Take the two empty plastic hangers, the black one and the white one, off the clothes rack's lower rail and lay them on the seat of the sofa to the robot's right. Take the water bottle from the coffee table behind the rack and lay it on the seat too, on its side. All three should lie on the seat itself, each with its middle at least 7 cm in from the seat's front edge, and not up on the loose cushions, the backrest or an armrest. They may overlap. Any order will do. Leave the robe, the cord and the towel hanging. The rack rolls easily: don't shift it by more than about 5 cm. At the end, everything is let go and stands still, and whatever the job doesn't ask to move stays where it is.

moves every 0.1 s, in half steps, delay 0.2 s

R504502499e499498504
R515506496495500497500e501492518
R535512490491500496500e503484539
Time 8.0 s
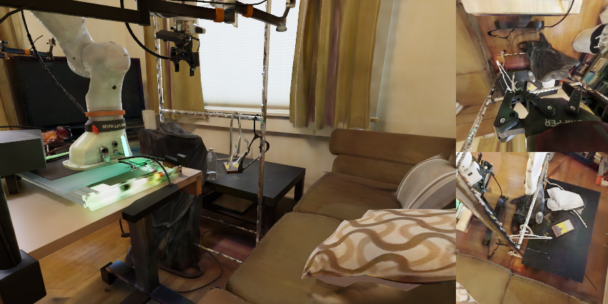C516 R453495547492596526420478556089e378409443

R558520484483498492500e508474566
R583530478476496490500e519466596
R606540476471494492500e535460623
R621554472467492495500e559458643
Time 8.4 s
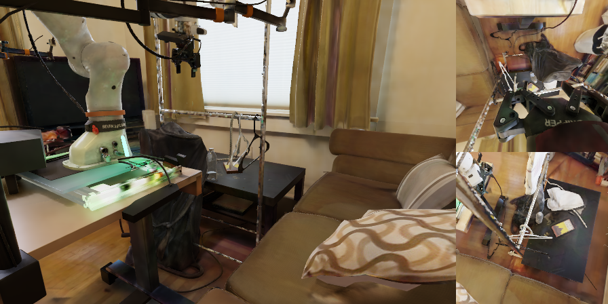C516 R455497545492597524421480557089e378408445

R632570469464488498500e585462655
R638588467464484504500e614472659
R640606465466482512500e644484655
R637624463470480519500e673502640
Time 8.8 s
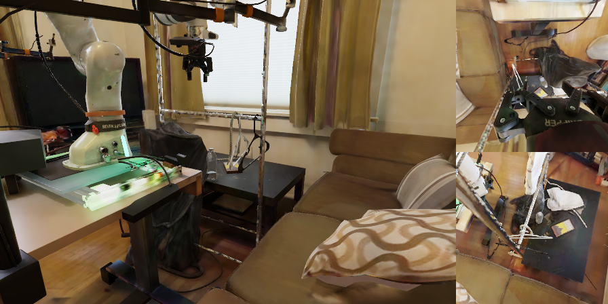C516 R468503540495599510419490558089e381403461

R633640462478478525500e697522617
R625652463488476530500e714542587
R617662465497476534500e724562555
R607666468507478538500e727582517
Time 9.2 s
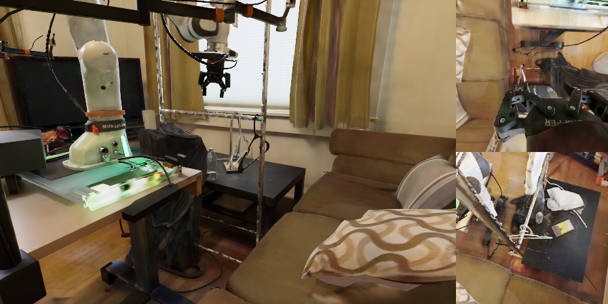C516 R487522531487599493415492551089e403403480

R599666474519480538500e724602478
R589658485531484537500e712616442
R584644495540488532500e690628415
R580628502549492526500e663634393
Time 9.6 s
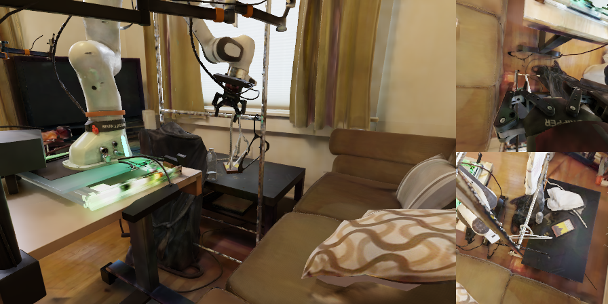C516 R498543524472596491413479544089e429410486

R581608508554496520500e634638379
R582588510556500513500e608638374
R584570510554504508500e583634375
R583552508551506504500e560626381
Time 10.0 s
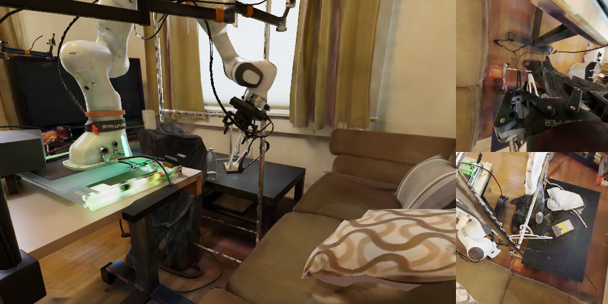C516 R507565521456589511417455532089e454428470

R580538504546508500500e541614395
R572526505541508497500e527598411
R559516504532506497500e518580432
R545508504522502496500e510558456
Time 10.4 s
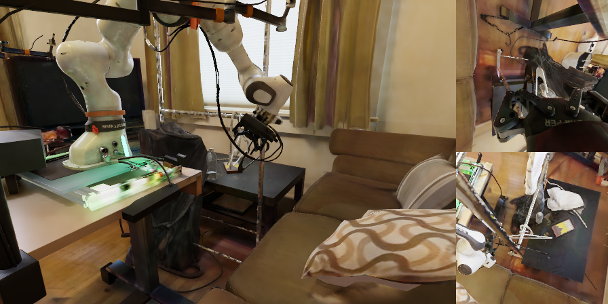C516 R516573520455583531419447524089e462443455

R531502506513500496500e508536477
R519498507508498498500
R512496507
R509494504
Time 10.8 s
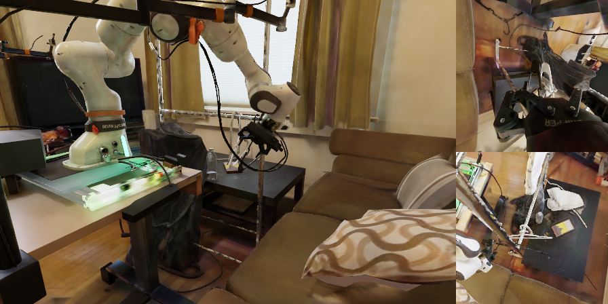C516 R522576520457578545420444521089e464452446

R509494502
R508496500
R506496498
R503498497
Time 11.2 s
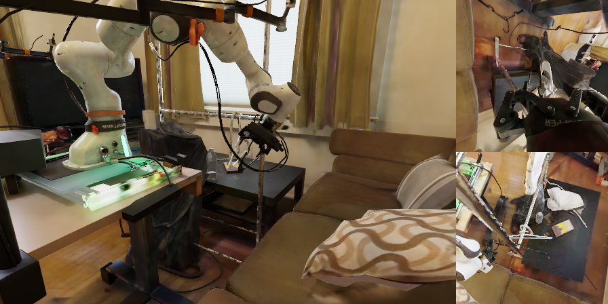C516 R523575521457578546419444520089e464453446

hold
hold
hold
hold
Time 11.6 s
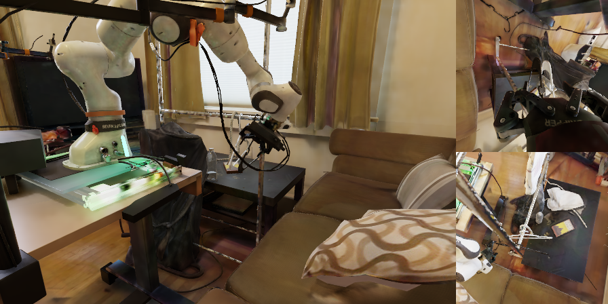C516 R524575520457578545419445519089e464453446

hold
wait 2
R495508505498498501460
R491516511498496501460
R485530521498494501460
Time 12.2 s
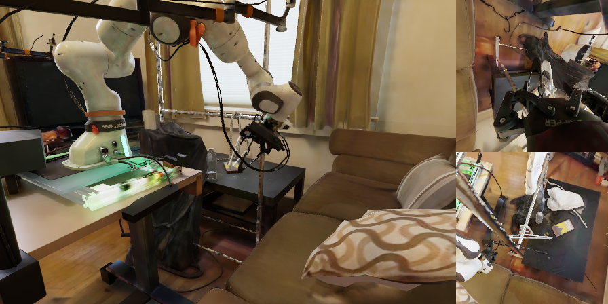C516 R524575520457578545419445519089e465453446

R479542527498494501463
R485536521498496499473
R489540520498496499482
R494538516499498496491
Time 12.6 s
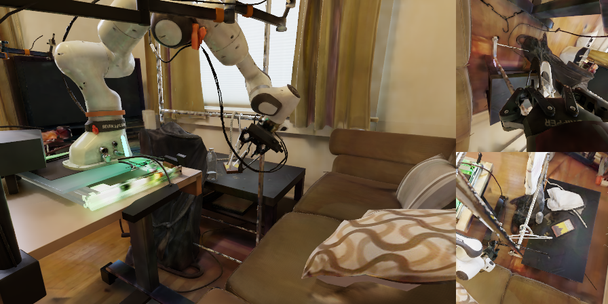C516 R521577523455578544419444516058e466455447

R496536516
R496534514499498496500
R499528511
R500526508
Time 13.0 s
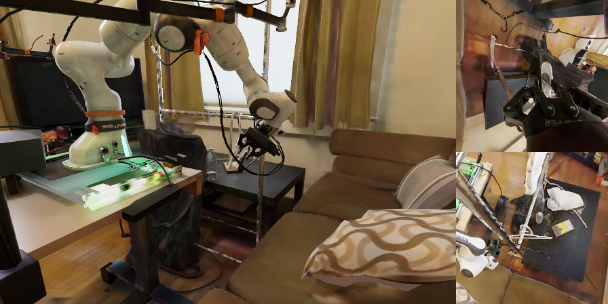C516 R518582526453577542419443514040e467458448

R502524508
R502524508498500494500
R502526508498498494500
R502524508
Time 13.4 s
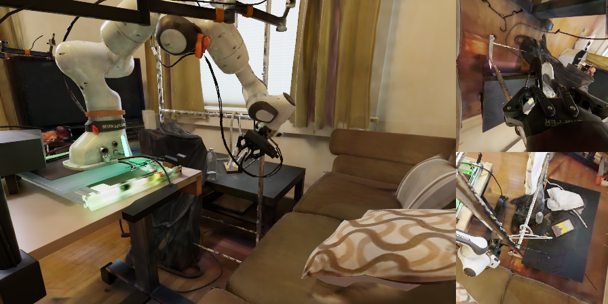C516 R517584527452577542419443512040e468459449

R504520505
R505516503
R508512500
R508510498
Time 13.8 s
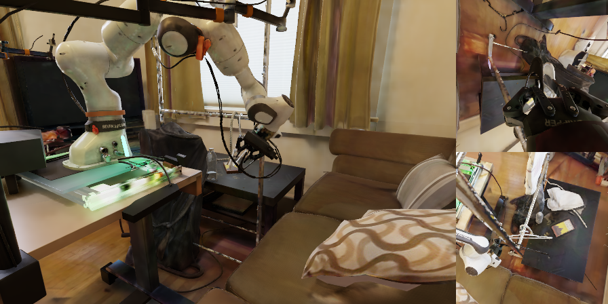C516 R516586529452577541419443511040e469460450

R508510498
R508510498
R506510498
R502506499
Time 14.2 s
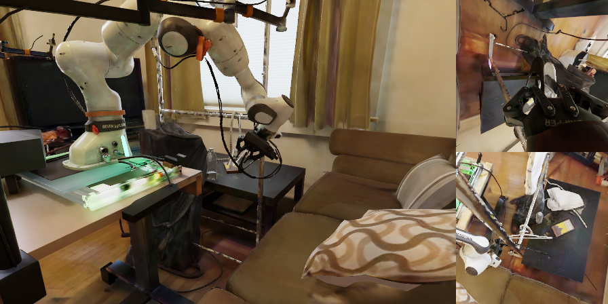C516 R516587529452578541418444511040e469461450

hold
hold
hold
hold
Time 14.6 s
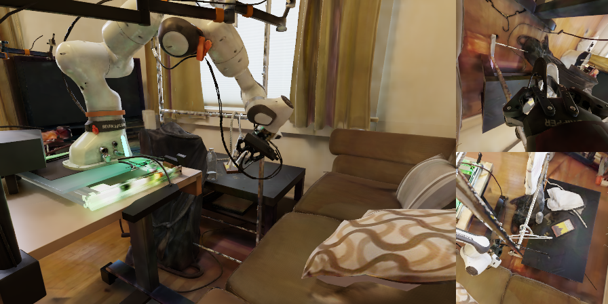C516 R517588529454579541417445512040e469461451

R498496499
R498496499
R498496499
R498496499
R498496499
R498496499
R498496499
R498496499
R498496499
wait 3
R498500501500502500460
R500500500500502500460
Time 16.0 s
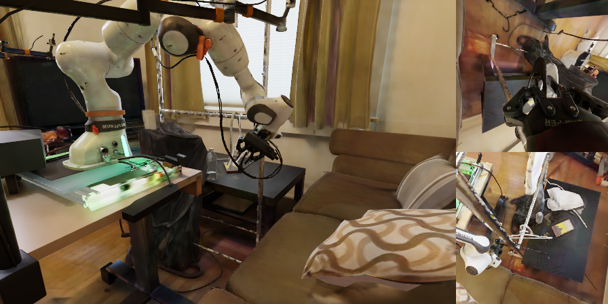C516 R517588529454579541417445512040e469460451

R500500500500502500462
R500500500500500500472
R501500502500500500481
R501500502500500500490
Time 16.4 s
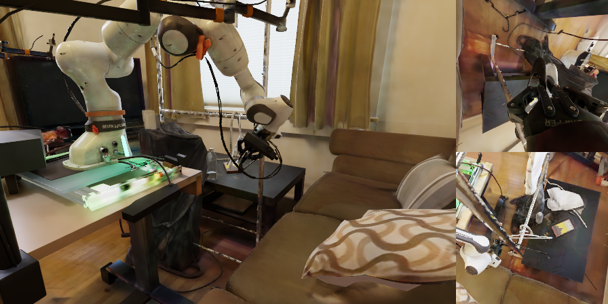C516 R517587529454579541417445512019e469460451

R501500502500500500493
R501500502500500500494
R501500502500500500494
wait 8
R501488502
R501474502
R501454502
R499438498
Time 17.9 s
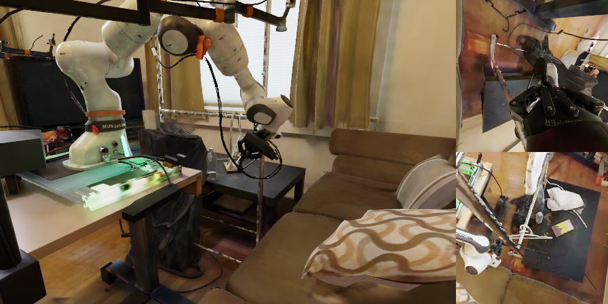C516 R517587529454579541417445512007e469460451

R496436495
R491440490
R488458489
R487474489497500505494
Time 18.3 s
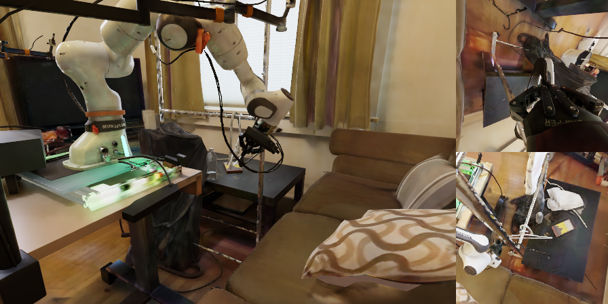C516 R518581530455579542416447512007e467456451

R487486491498500507494
R488490493500500506494
R490492493500500506494
R492492494
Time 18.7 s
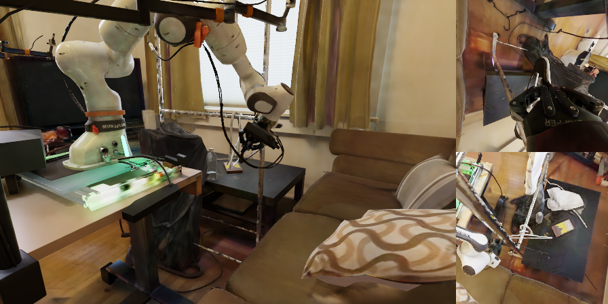C516 R518577530455580541416447512007e466453451

R495492495
R497494497
R500496500
hold
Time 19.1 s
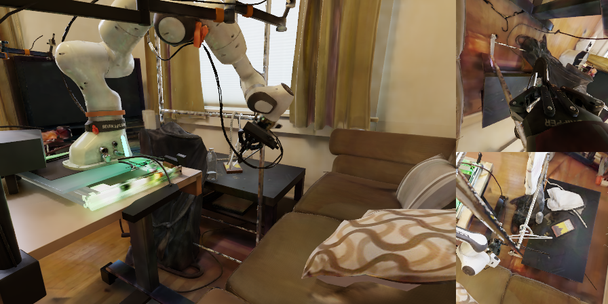C516 R517577529454579541417445512007e466453450

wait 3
R490500478
R477498455
R463496429
R454494411498498499494
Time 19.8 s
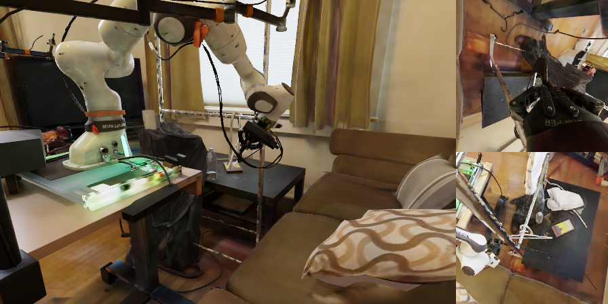C516 R517576529453579541418445512007e466453450

R451492408
R451486408489492499494
R449482408481488499494
R450480406475482499494
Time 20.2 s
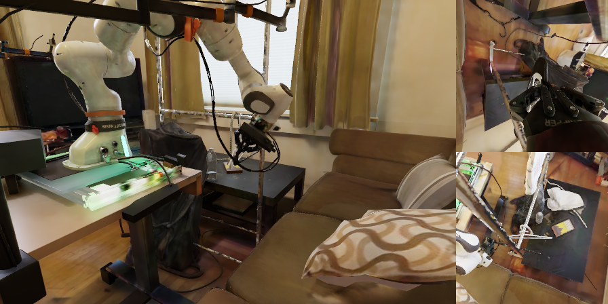C516 R511576517452578541419443515007e461449444

R463486427477484498494
R464486423472484497494
R463486415469484500494
R460486403463482502494
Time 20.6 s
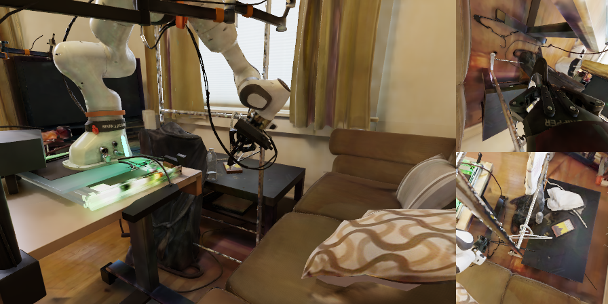C516 R506573506449580533420443516007e457442443

R466488393458482499494
R473490391455480496494
R481492404459482495494
R499500407457482489494
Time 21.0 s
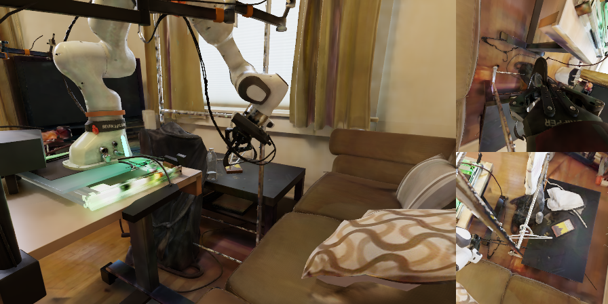C516 R501571495446582520420443518007e454437445

R517510406454482484493
R519512426463484486494
R536522438465486479494
R555532443467486472494
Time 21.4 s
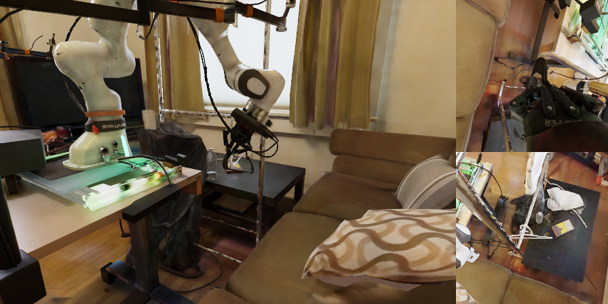C516 R500571480448585496417450524007e453432450

R553532454472488475494
R561538460473488472494
R572544461474488468494
R574544467477490469494
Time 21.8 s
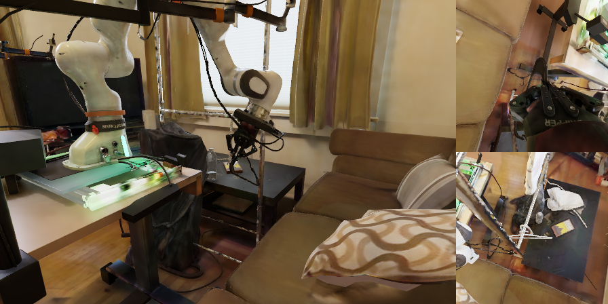C516 R505574472457588480411463527007e454431454

R579552471480490466494
R585560476482492466494
R585566478484492465494
R589576483486496465494
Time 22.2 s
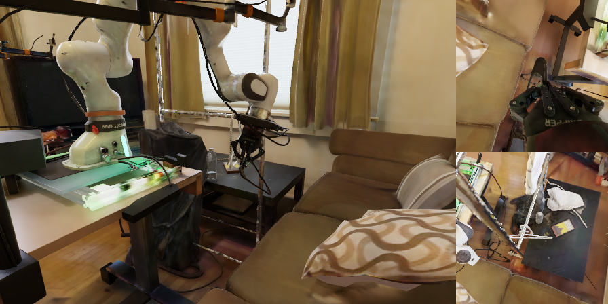C516 R514578466471590468406480527007e456432457

R590582487488496464494
R591584491490496463494
R593586497494498464494
R592590501496498464494
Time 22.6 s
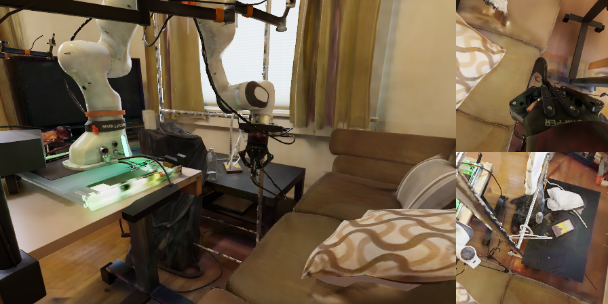C516 R524584462485590460404496527007e459436460

R592590503497500461494
R591594505499500461494
R590596510501500460494
R587596513502500462494
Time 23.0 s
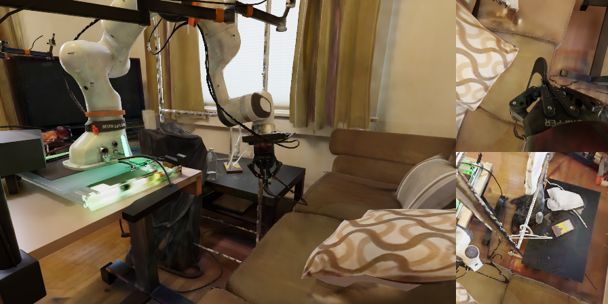C516 R535592460501590456405515528007e464443462

R587596513504500462494
R587598515504500462494
R585598515504498463494
R583602516504498463494
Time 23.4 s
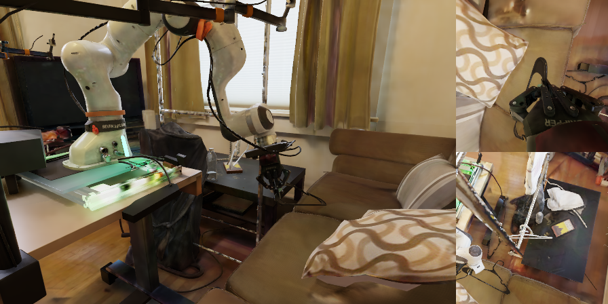C516 R548603459519587455412535531007e470454466

R581606514504498463494
R579604515504496463494
R568612512500494465494
R558618508496492464494
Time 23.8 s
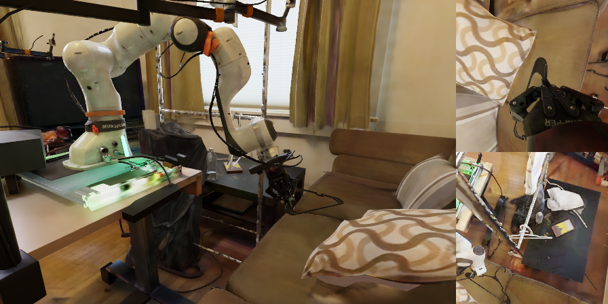C516 R559613459533582454421551534007e474466470

R544612508496492470494
R531608506493492475494
R522598504492490477493
R517588501491490482494
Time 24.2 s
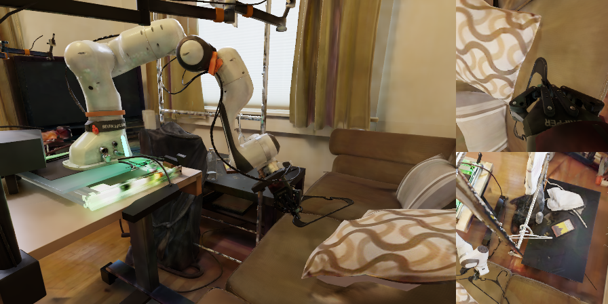C516 R567624458547574452431565532007e476481474

R513578503491490484494
R507564504493492490494
R505556505495490491494
R502552506496490493494
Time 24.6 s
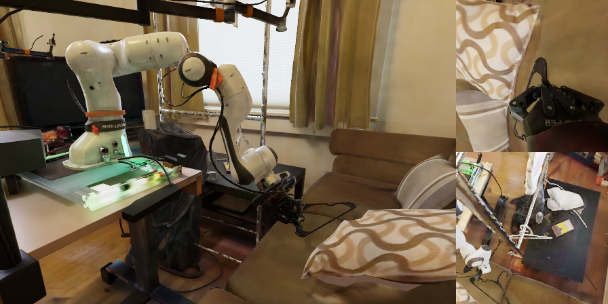C516 R569633457554567449437572529007e475492476

R499550504496490493493
R497550503494492493493
R495550505495492495493
R493552506495492495494
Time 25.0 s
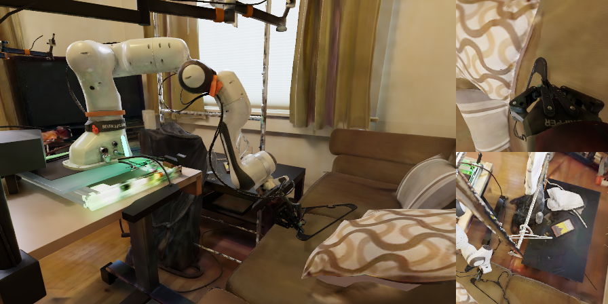C516 R571636456557564448440575527007e474497477

R494546508497492497493
R492540508498492499493
R492536508498492499494
R492532508498492501494
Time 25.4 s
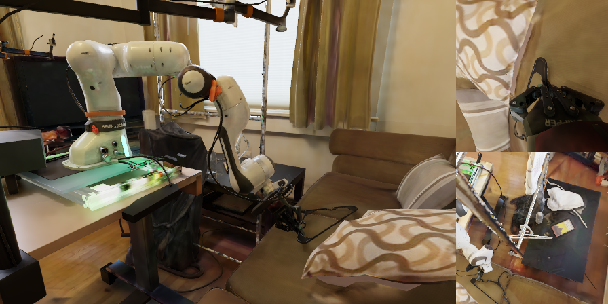C516 R571638456558561446442578525007e474501478

R490530509498492501494
R490530509500492500494
R490528507501492502494
R491522505
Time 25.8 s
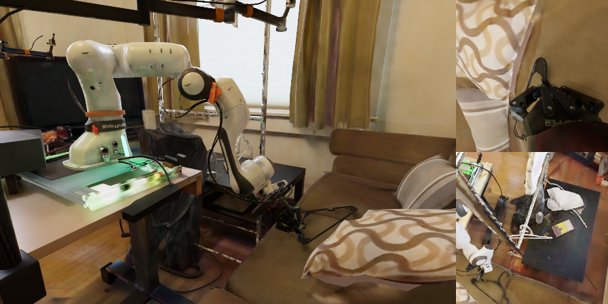C516 R571640456559560447442578524007e473503478

R497512503
R501504504
R503498503
R502496501
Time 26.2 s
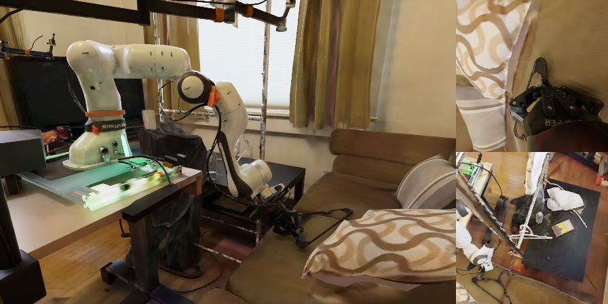C516 R570643456561560448441578522007e472505479

hold
hold
R496498499
R496498499
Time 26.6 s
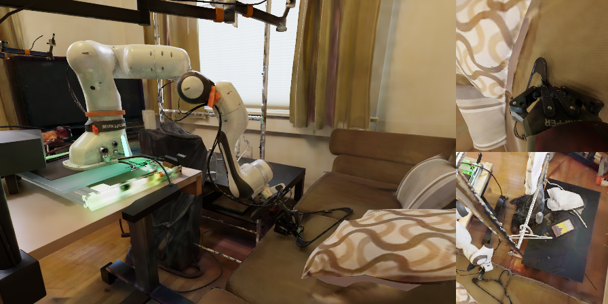C516 R570643457561561449441578522007e472506479

R498498499
R498498499
R498498499
R498498499
R498498499
R498498499
R498498499
R498498499
R496498499
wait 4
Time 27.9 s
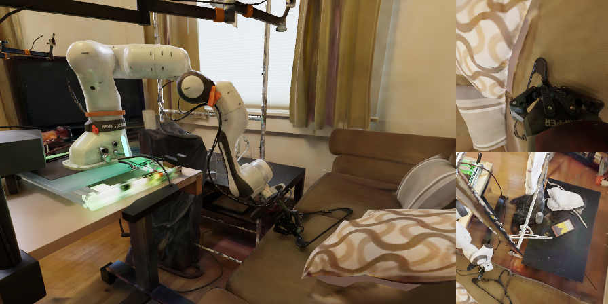C516 R570643456561561449441578522007e472505478

hold
hold
hold
hold
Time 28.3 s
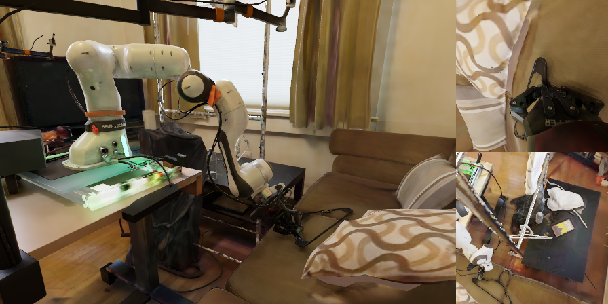C516 R570643457560561449441577522007e473505478

hold
R497492503499500498534
R491484507499500498534
R480464518500500500532
R470446527500502500523
R453426547503502510514
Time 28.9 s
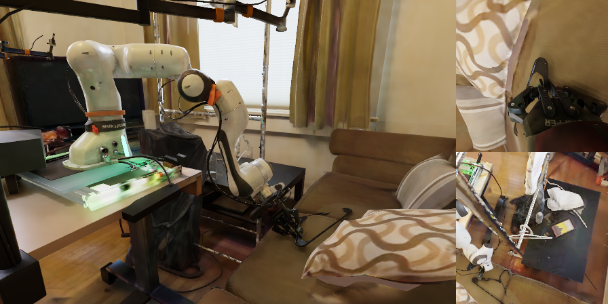C516 R569642457560562449441577523021e473503479

R439410563507502517505
R422400576512504528500
R407398582515506539500
R399398585518506549500
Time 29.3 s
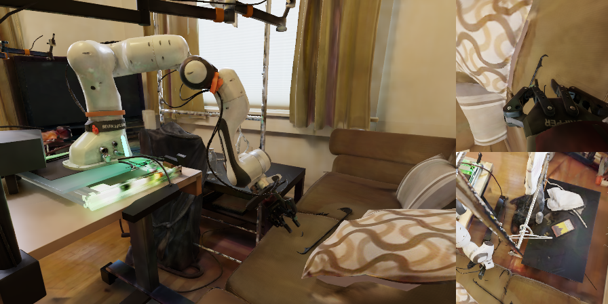C516 R565635464557566452437573526040e475491481

R395400584521506552500
R394404580521506552500
R395408576523506552500
R398412575523502552500
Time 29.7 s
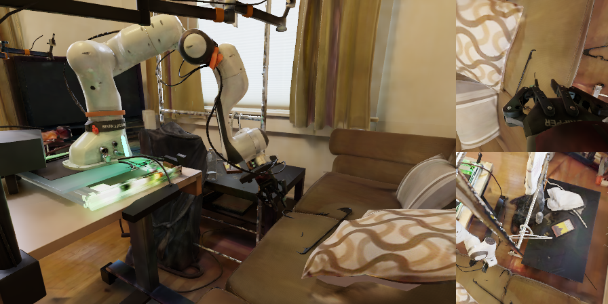C516 R555623478543580457426558534040e475473481

R402414573525500551500
R411418569527498551500
R418420563526496549500
R427426558528492548500
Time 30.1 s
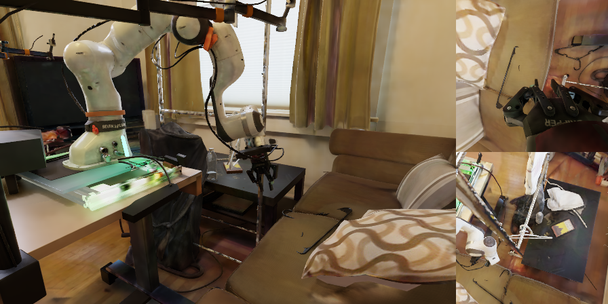C516 R541608494518594470414529542040e471456474

R435432556531490545500
R444438553533488545500
R452442551535488542500
R460448549538486539500
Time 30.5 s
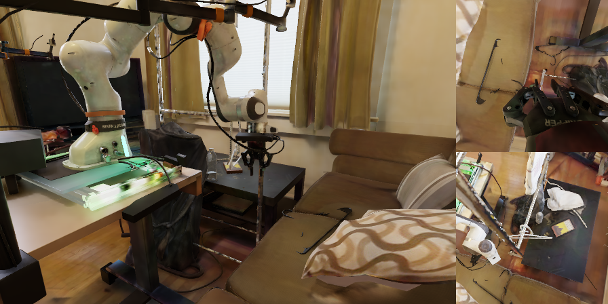C516 R532597504499599484409506541040e468448465

R467452551540484539500
R472456554542484538500
R477462557544484537500
R482464561546484537500
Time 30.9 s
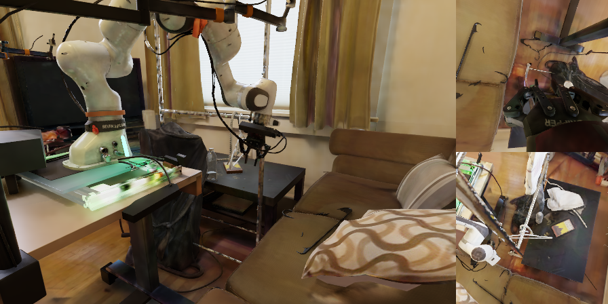C516 R525586512480598502407480531040e465447455

R484464567548484536500
R482470568543484534500
R481478566537486529500
R483486559532488524500
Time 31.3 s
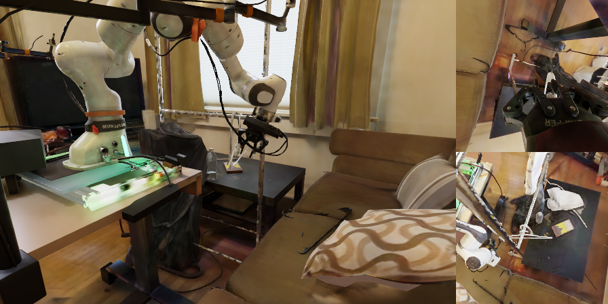C516 R520578519464591517409461516040e464450449

R487492549524492520500
R489494541519494517500
R491496534516496514500
R494496529514496513500
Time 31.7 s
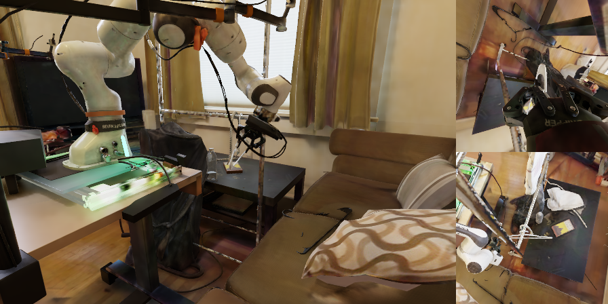C516 R517574526454585525413452505040e465454447

R494496524514498513500
R496498524514498513500
R496498522512498513500
R496498522512498511500
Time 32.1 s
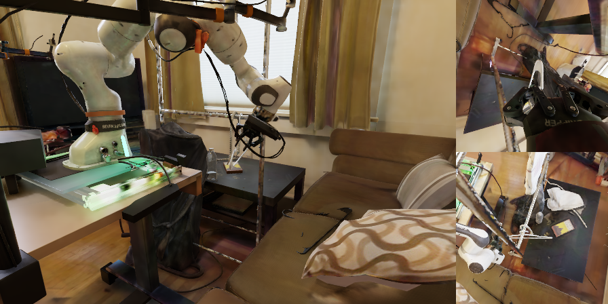C516 R514573529451583527414449500040e466456447

R499500519511498509500
R502502516509500510500
R503502512507502510500
R505504509507502509500
